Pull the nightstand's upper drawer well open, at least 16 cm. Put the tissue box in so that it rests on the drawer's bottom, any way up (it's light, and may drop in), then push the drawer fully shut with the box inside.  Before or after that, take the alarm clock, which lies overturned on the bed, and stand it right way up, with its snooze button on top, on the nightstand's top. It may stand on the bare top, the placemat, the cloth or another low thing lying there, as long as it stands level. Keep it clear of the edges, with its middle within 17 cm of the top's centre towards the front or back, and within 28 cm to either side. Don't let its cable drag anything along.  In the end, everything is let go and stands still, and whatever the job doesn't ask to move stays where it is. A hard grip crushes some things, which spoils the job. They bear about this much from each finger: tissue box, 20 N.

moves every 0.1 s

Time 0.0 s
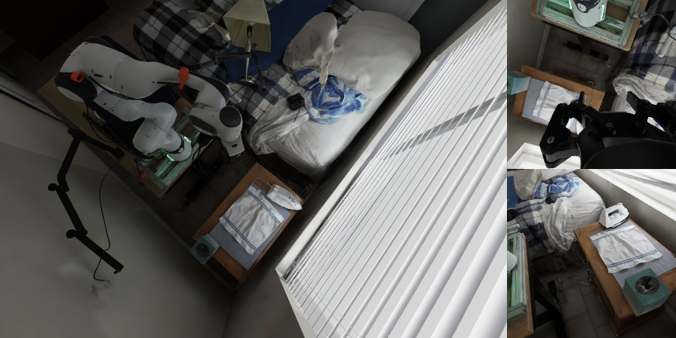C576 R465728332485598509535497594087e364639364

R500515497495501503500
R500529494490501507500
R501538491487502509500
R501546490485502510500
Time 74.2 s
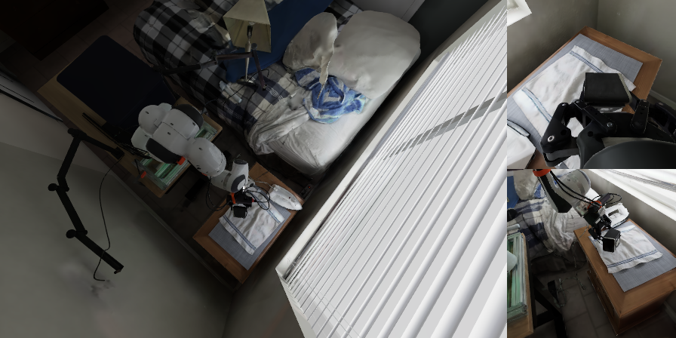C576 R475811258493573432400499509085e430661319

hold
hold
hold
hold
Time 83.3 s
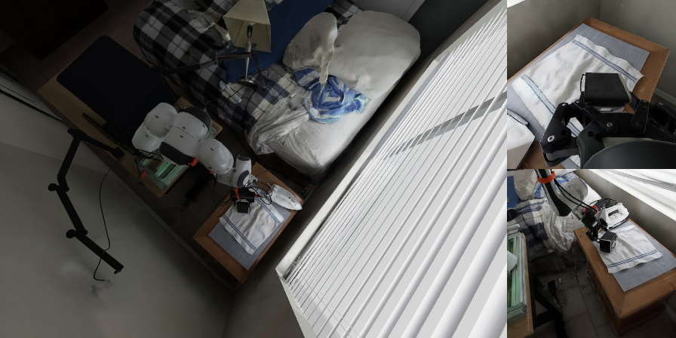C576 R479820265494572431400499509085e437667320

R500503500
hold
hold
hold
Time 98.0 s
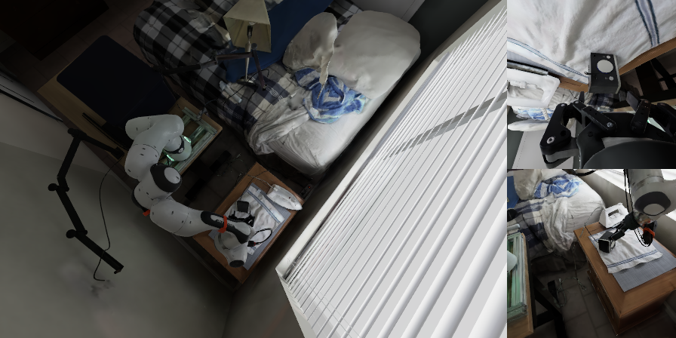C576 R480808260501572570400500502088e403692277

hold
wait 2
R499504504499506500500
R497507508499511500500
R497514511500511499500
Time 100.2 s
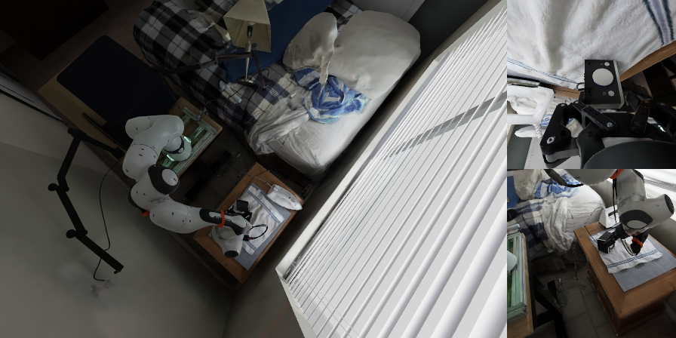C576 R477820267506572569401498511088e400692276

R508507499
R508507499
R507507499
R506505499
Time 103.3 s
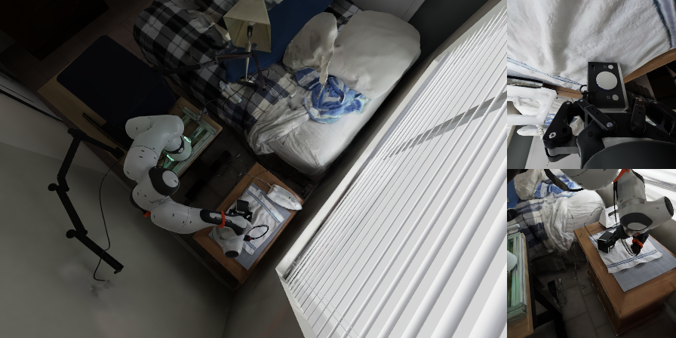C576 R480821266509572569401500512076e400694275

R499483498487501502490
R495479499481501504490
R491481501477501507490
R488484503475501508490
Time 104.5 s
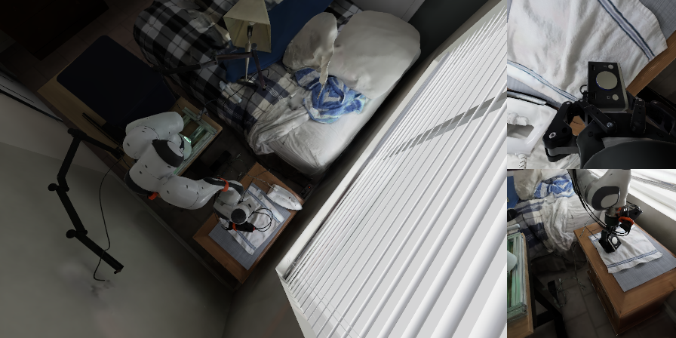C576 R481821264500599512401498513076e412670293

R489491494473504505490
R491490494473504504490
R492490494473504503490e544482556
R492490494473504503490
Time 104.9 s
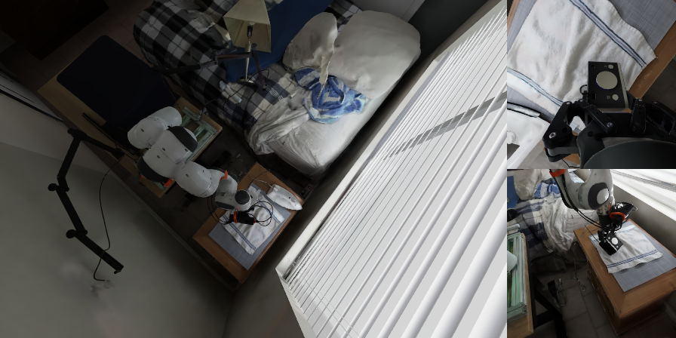C576 R480822263495599490401496514076e423667303

R493491494474504502490
R495491495475504502490
R497493494475504501490
R498497493475504500490
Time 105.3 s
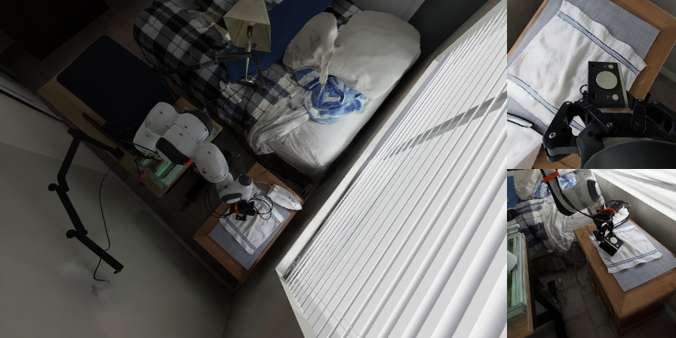C576 R478822262490592462401495515076e438668321

R499501492475504500490
R500504491476504500490
R502505488475504501490
R503506484474503501490
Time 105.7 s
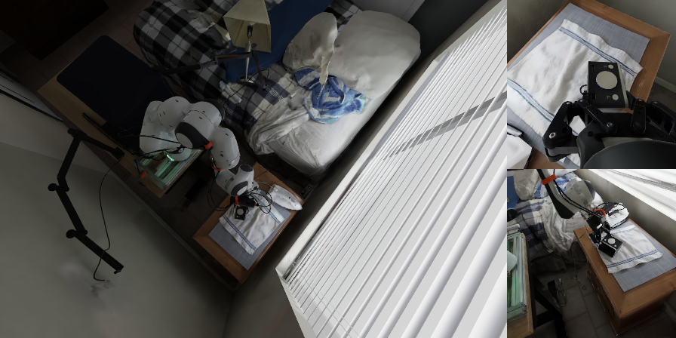C576 R477825263486581443402496518076e448674336

R504505484478502500490
R504504485484502499490
R504503485489502498490
R503499486493502498490
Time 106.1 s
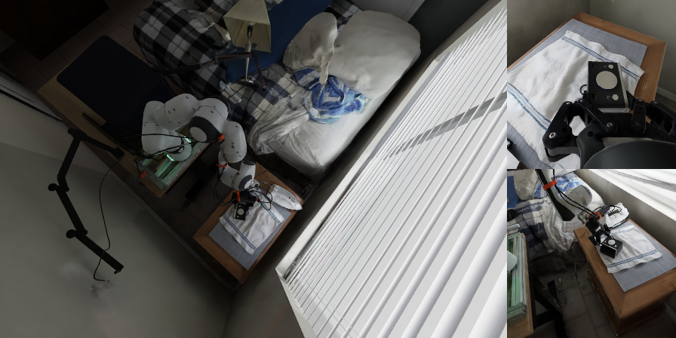C576 R477828262485572432402497519076e454680344

R502501488495502497490
R501503490497502497490
R501504492497502497490
R501504492497502497490
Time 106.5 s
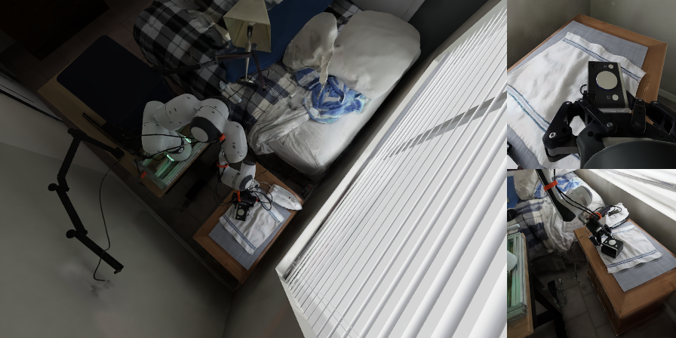C576 R478828261485571431402497519076e454682344

R501504493498502497490
R501504493498502497490
R501504493498502497490
R501504493498502497490
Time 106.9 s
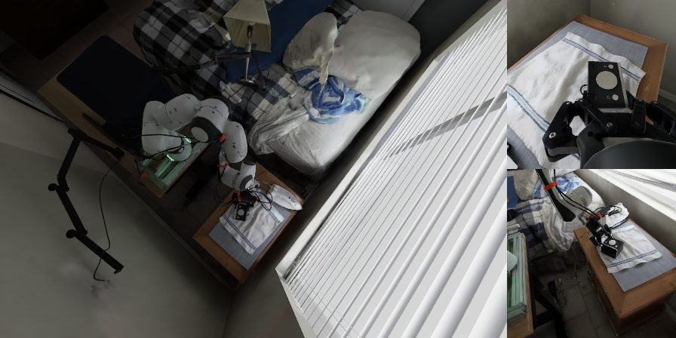C576 R478828261485570431402497518076e454682344

R501504493498502497490
R501504493498502497490
R501504493498502497490
R500504493498502497490
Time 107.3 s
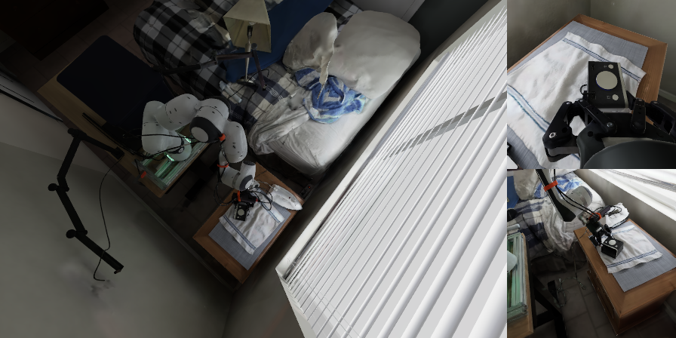C576 R478828261485570431402497518075e455682344

R500504493498502497490
R500504493498502497490
R500504493498502497490
R500504493498502497490
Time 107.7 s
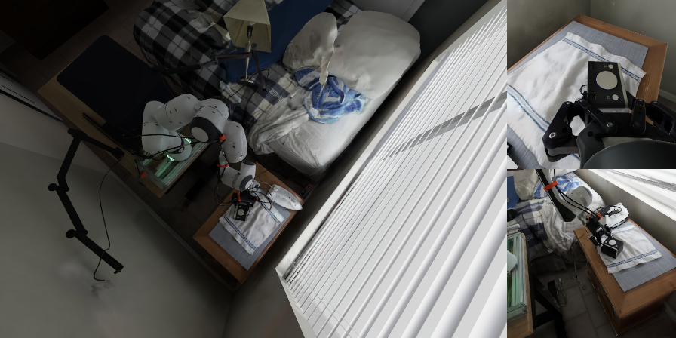C576 R478828261485570431402497518075e455682344

R500504493498502497490
R500504493498502497490
R500504493498502497490
R500504493498502498490
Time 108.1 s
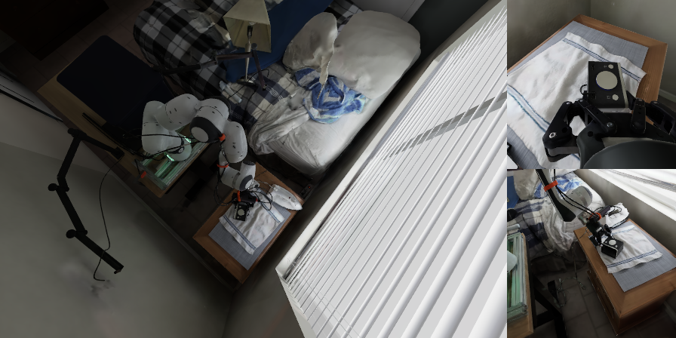C576 R478828261485570431402497518075e455682344

R501504493498502498490
R501504493498502498490
R500504493498502498490
R500504494498502497490
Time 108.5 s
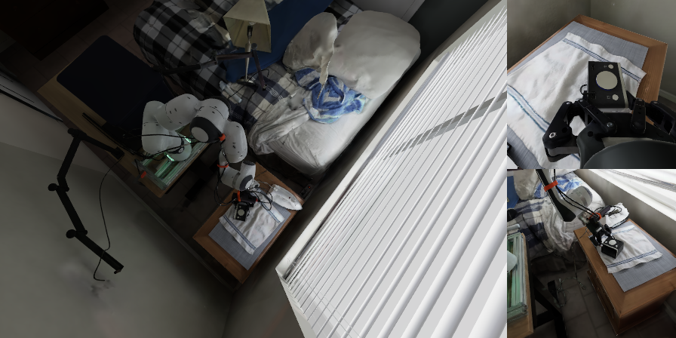C576 R478828260485570430402497518075e455682344

R500504494498502497490
R500504494498502497490
R500504494498502497490
R500504494498502497490
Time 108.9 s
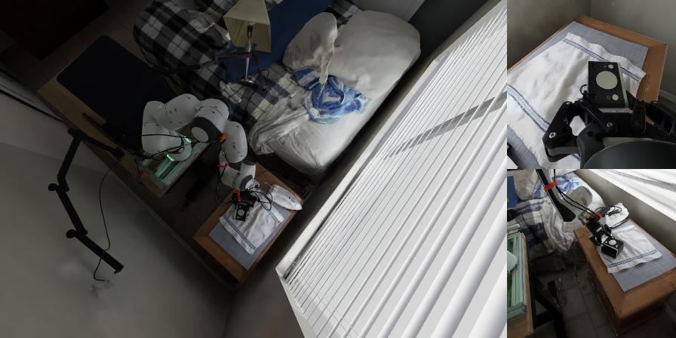C576 R478828260485570430402497518075e455682344

R500504494498502497490
R500504494498502498490
R500504494498502498490
R500504494498502498490
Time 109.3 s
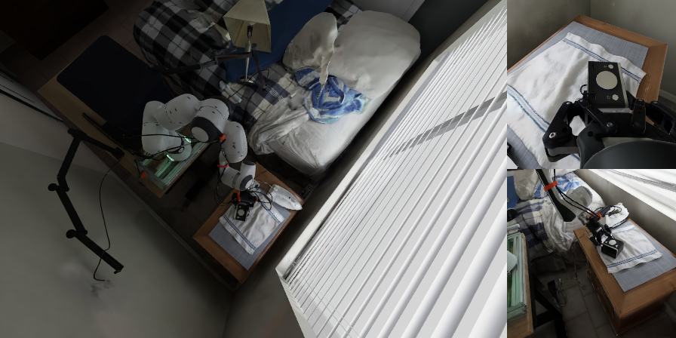C576 R478828260485570430402497518075e455682344

R500504494498502497490
R500504494498502497490
R500504494498502497490
R500504494498502497490
R500504494498502497490
R500504494498502497490
R500504494498502497490
R500504494498502497490
R500504494498502497490
R500504494498502497490
R500504494498502497490
R500504494498502497490
R500504494499502497490
R500504494499502497490
R500504494499502497490
R500504494499502497490
R500504494499502497490
R500504494499502497490
R500504494499502497490
R500504494499502497490
R500504494499502497490
R500504494499502497490
R500504494499502497490
R500504494499502497490
R500504494499502497490
R500504494499502497490
R500504494499502497490
R500504494499502497490
R500504494499502497490
R500504494499502497490
R500504494499502497490
R500504494499502497490
R500504494499502497490
R500504494499502497490
R500504494499502497490
R500504494499502497490
R500504494499502497490
R500504494499502497490
R500504494499502497490
R500504494499502497490
R500504494499502497490
R500504494499502497490
R500504494499502497490
R500504494499502497490
R500504494499502497490
R500504494499502497490
R500504494499502497490
R500504494499502497490
R500504494499502497490
R500504494499502497490
R500504494499502497490
R500504494499502497490
R500504494499502497490
R500504494499502497490
R500504494499502497490
R500504494499502497490
R501500499499499499490
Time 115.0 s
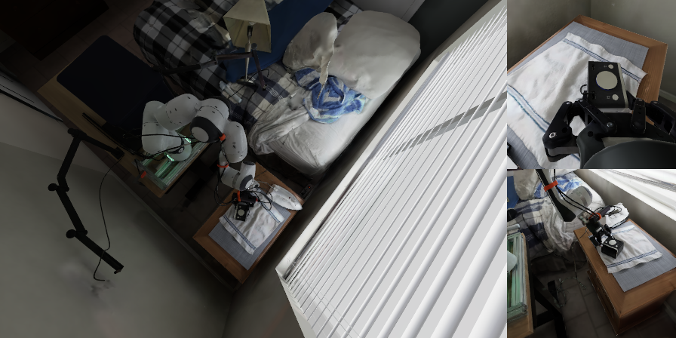C576 R478828260485570430402497518075e455682345

R502496504500496500490
R504496510501493501490
R504495514501491502490
R503495514502493501490
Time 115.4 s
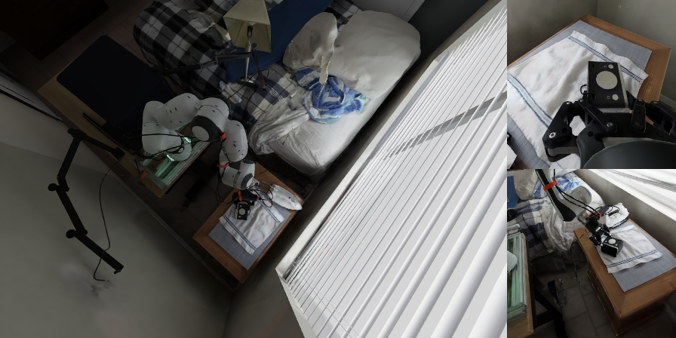C576 R479828262488570429401494510075e455682346

R501496515502494501490
R499497514502495500490
R499497514502496500490
R498498513502497500490
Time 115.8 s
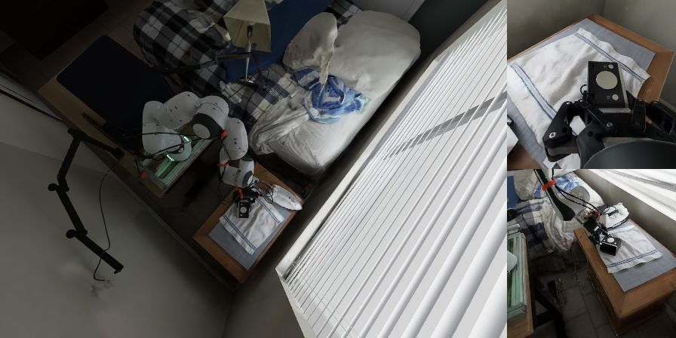C576 R480828265491569429400492504075e455682348

R497500513503498499490
R497502514503498499490
R497504515503498499490
R496504514503499499490
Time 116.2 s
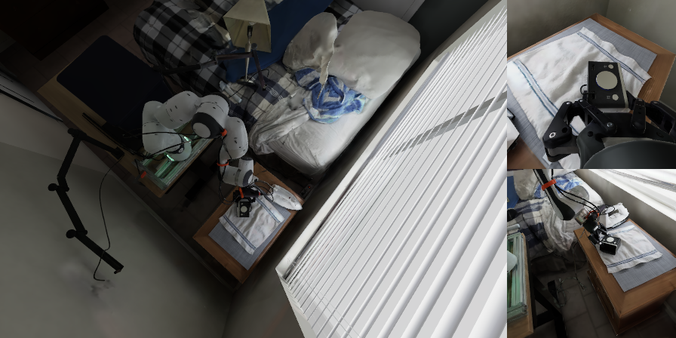C576 R481828265493569428400490501075e455682349

R496504514503500499490
R496504513503501499490
R495504513503501498490
R495504512503501498490
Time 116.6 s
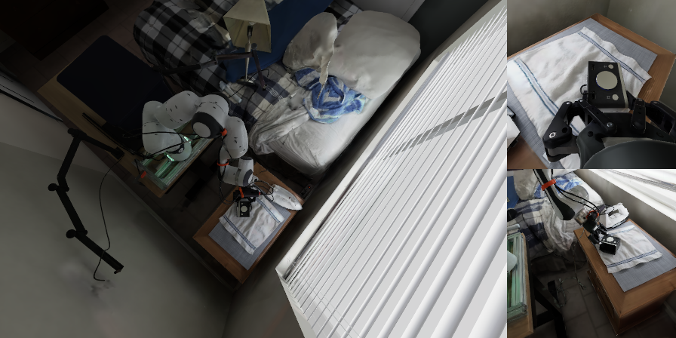C576 R481828266493569428400490500075e455682349

R495504512503501498490
R495504512503501498490
R495504512503501498490
R495504512503501498490
R495504512503502498490
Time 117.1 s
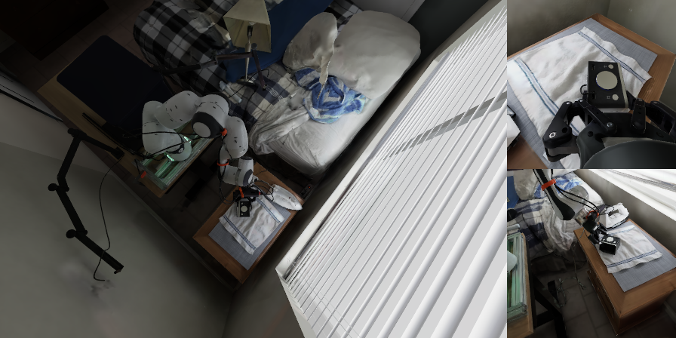C576 R481828266493569428400490500075e455682349

R495504512503502498490
R495504512503502498490
R495504512503502498490
R495504512503502498490
R495504512503502498490
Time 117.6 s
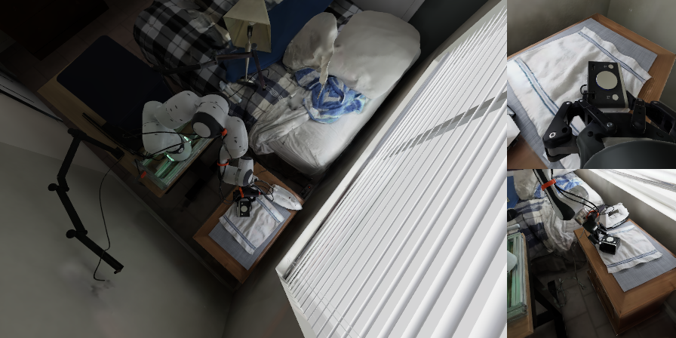C576 R481828266493569428400490500075e455682349

R495504512503502498490
R495504512503502498490
R495504512503502498490
R495504512503502498490
R495504512503502498490
R495504512503502498490
R495504512503502498490
R495504512503502498490
R495504512503502498490
R495504512503502498490
R497502508503502498490
R498500505503502498490
R498500505503502498514
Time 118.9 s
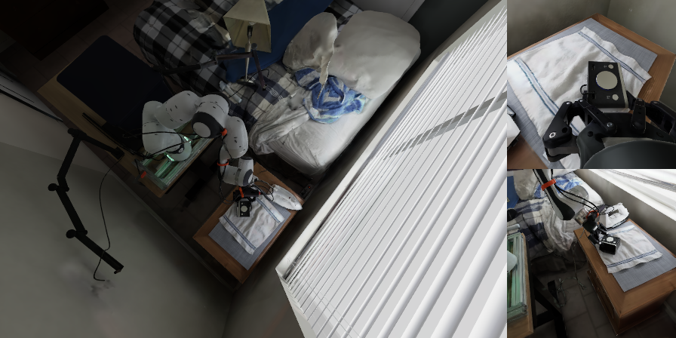C576 R481828266493569428400490500075e455682349

R498501505503502498509
R498501505503502498509
R498500504503502498500
R499498503502502498500
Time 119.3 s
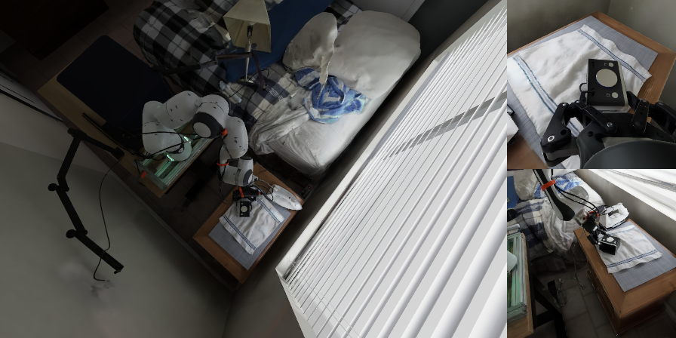C576 R481829267493570429401490500084e455682349

R500497502502502498500
R499496501
R499496500
R499496500
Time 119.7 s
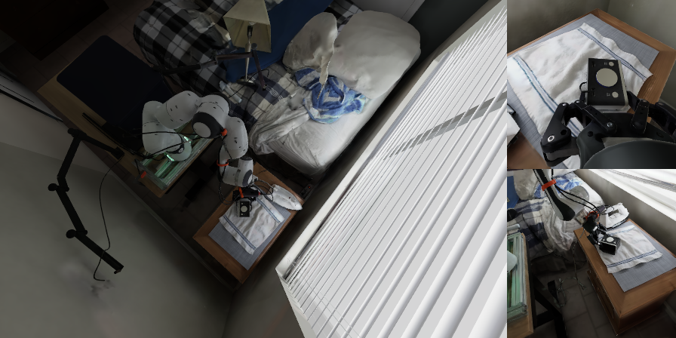C576 R481829267493571430400491500084e455682349

R499496501
R499497502
R500491509
R501485515
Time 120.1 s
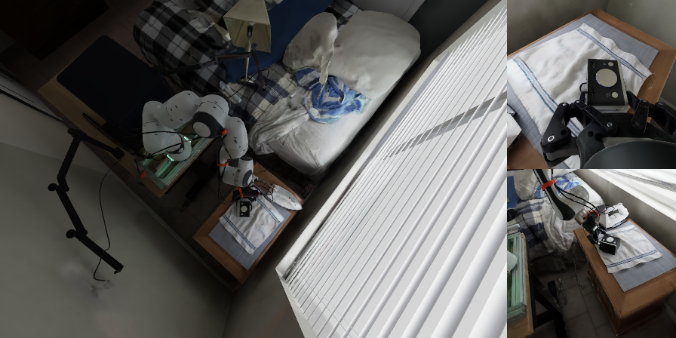C576 R481829267493572431400492501084e454681350

R502475523
R502467527
R501453527
R499443526499499503500
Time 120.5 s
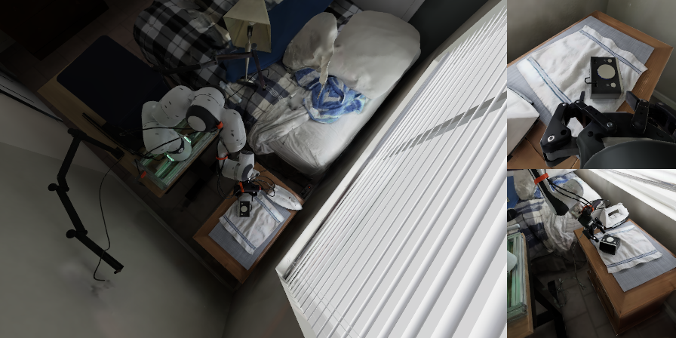C576 R483823274494572431400494502084e451675353

R497435524499499503500
R495431522499499503500
R493447514499499503500
R491465508500499503500
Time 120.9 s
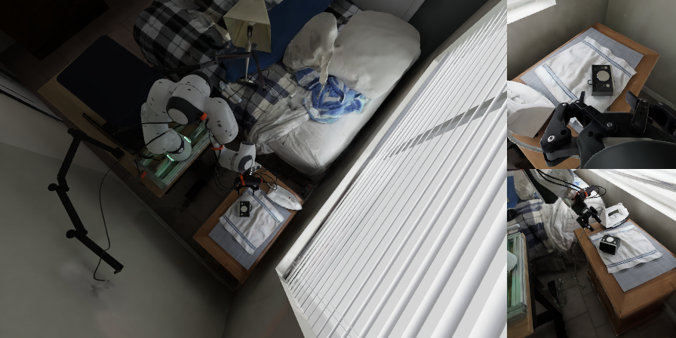C576 R485806281495572431400495502084e439660354

R491482502500499504500
R492492498499499504500
R495495496498499504500
R497496495498499503500
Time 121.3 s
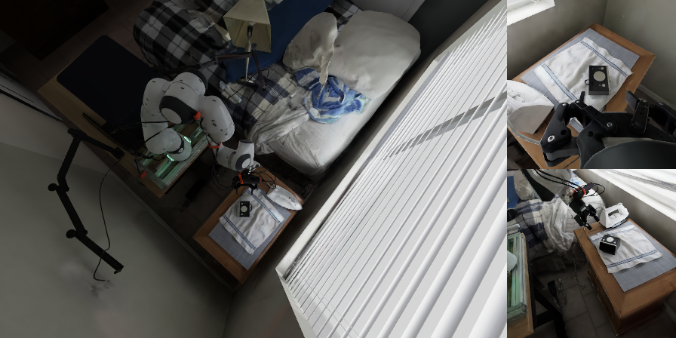C576 R483803282494572431400493502084e436657353

R499496496498499503500
R501497498
R502497499
R503498501
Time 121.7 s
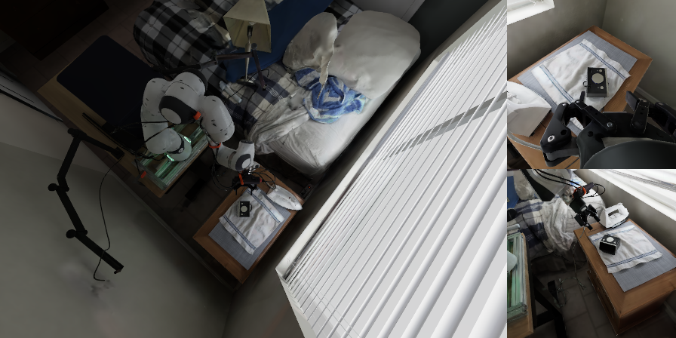C576 R482803281492571430400491502084e436657353

R503499501
R502500501
hold
hold
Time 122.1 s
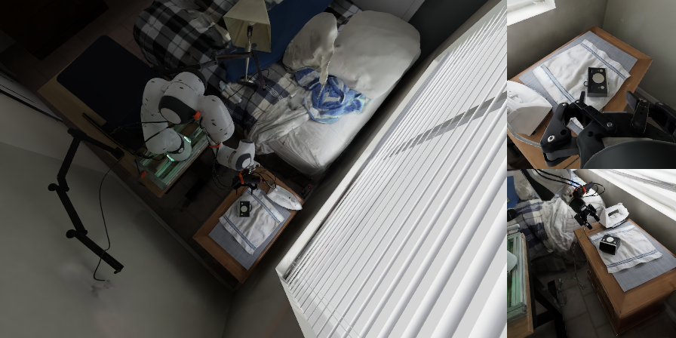C576 R482802281493571430400491501084e435657353

hold
hold
hold
hold
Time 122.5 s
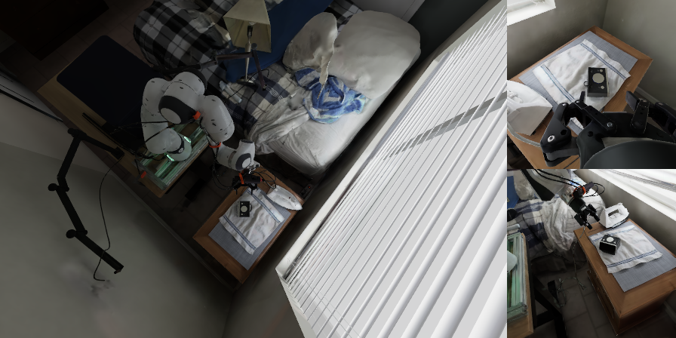C576 R482802281493571430400491501084e435657353

hold
hold
hold
hold
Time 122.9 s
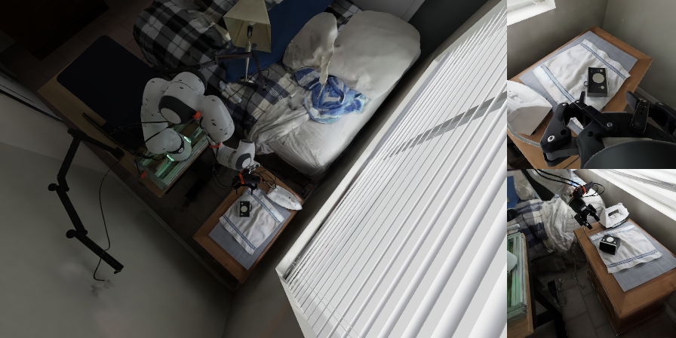C576 R482802281493571430400491501084e435657353

hold
hold
hold
hold
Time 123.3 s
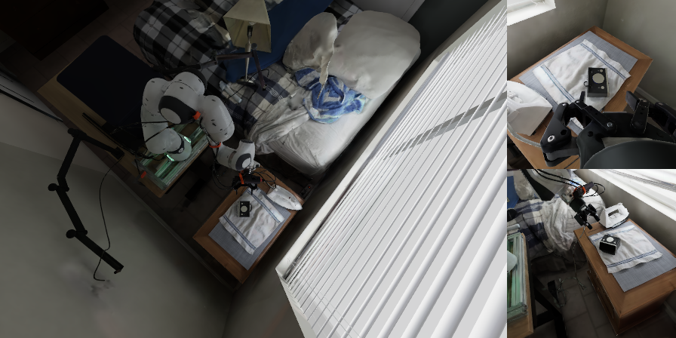C576 R482802281493571430400491501084e435657353

done
